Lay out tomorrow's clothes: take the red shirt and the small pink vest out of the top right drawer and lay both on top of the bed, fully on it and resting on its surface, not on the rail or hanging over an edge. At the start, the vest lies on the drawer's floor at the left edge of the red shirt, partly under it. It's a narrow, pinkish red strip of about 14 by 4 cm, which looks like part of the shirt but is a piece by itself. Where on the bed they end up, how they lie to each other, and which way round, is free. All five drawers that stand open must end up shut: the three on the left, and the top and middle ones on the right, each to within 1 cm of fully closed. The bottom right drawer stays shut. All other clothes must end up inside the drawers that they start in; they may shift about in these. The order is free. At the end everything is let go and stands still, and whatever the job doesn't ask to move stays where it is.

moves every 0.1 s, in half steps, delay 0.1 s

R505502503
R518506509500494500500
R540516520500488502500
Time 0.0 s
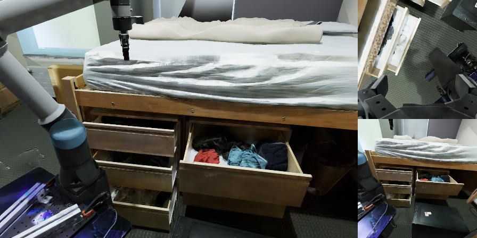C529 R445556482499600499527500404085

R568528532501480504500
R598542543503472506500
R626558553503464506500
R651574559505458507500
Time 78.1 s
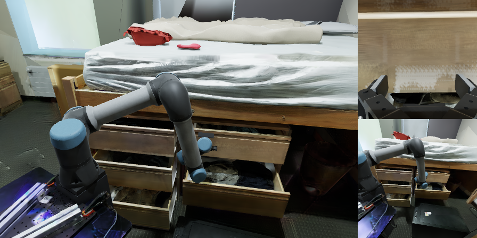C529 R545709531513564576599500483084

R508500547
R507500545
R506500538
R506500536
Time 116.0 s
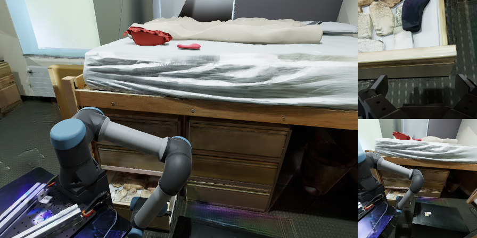C529 R471796477491584553597521484085

R479504497
R482504499
R486502500
R490502500
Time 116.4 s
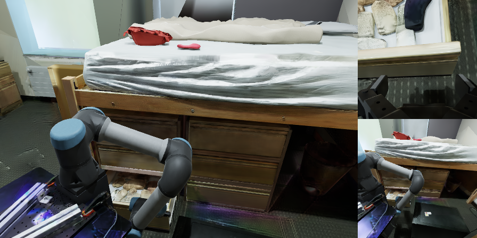C529 R469797477490584553596521485085

R494500501
hold
hold
hold
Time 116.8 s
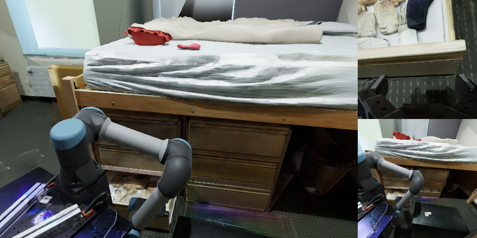C529 R467797477489584553596522485085

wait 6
R504512499
R504524501
R504536501
R500544502
R496550503
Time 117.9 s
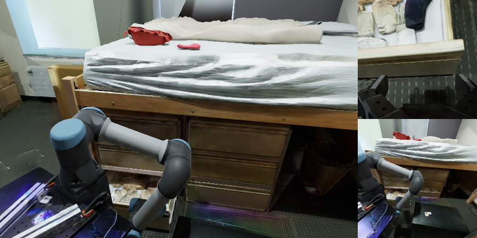C529 R468799477490584553596522485085

R494552503
R494552503
R494548503
R494550503
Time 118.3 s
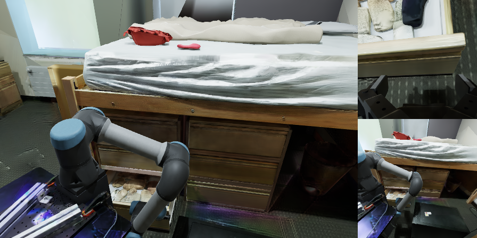C529 R469805477490584553596521485085

R492550503
R492552503
R492552503
R492552503
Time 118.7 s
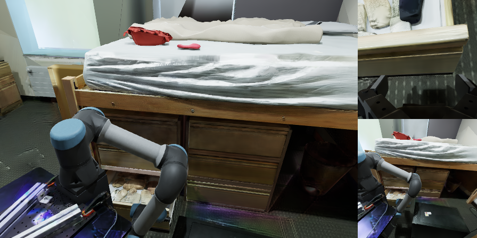C529 R469810477490584553596521485085

R492552503
R492552503
R492550503
R494538515
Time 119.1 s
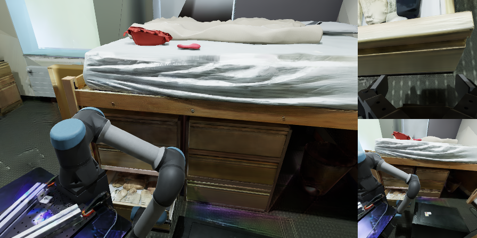C529 R469816478490584553596521485085

R496526527
R498516537502502502500
R499508545
R499506547
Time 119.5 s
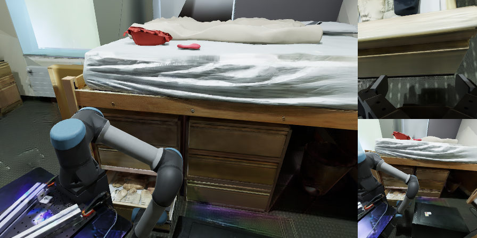C529 R469819480490584553596522484085

R502504548502502502500
R502504548
R502502548504502501500
R502502548
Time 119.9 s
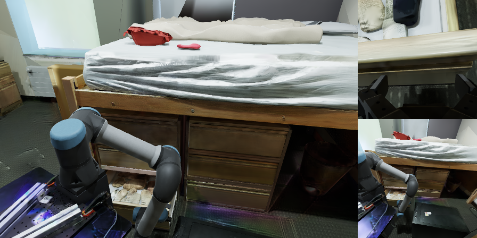C529 R470820486490583554596522484085

R502502548
R502502548
R502502550502500502500
R502502550502502502500
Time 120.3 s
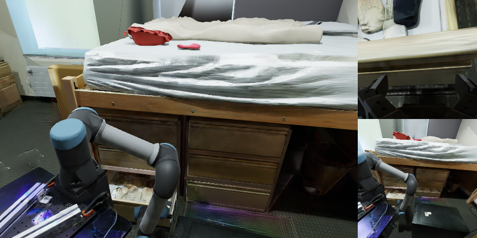C529 R471820492490583555596522484085

R502502548
R504502548504502501500
R504504548
R502504548
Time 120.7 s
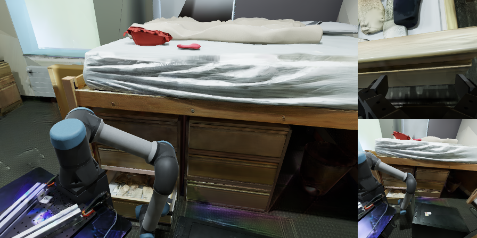C529 R472819498490582556596523483085

R502504548
R502504548502500502500
R502502548502502502500
R501502546
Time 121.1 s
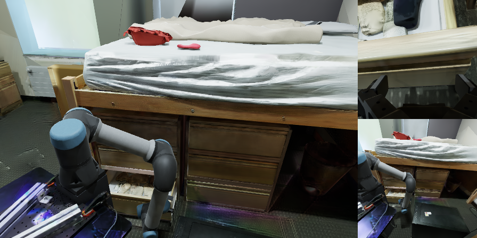C529 R473820504490581557596523483085

R501504546505502503500
R501504546
R501504546
R501504546
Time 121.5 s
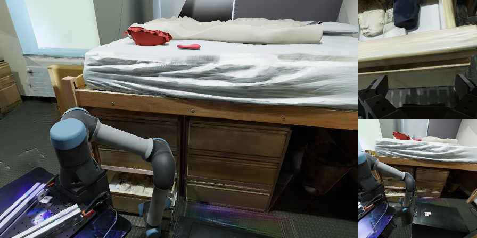C529 R474819509490581558596524483085

R502504548
R502504548502502502500
R501504546
R501504544
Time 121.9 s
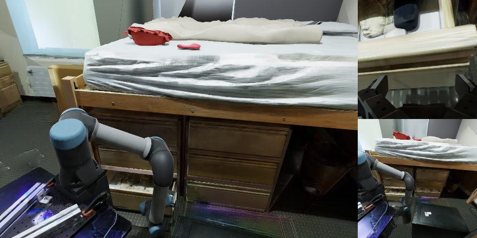C529 R475819515490580559596524483085

R501504544502502502500
R499504545
R499504547504500501500
R499506547
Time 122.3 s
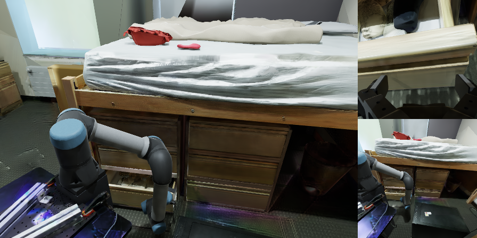C529 R476819521491579560595524482085

R501506546
R501506544502502502500
R501506544
R501504544
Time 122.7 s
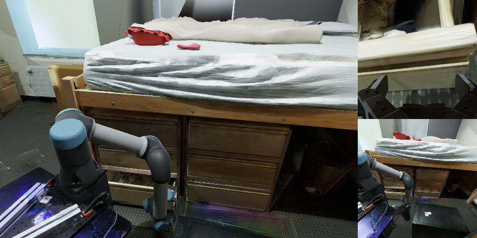C529 R477819527491578561595524483085

R501506544502502502500
R501506546
R501506546
R501506546503500504500
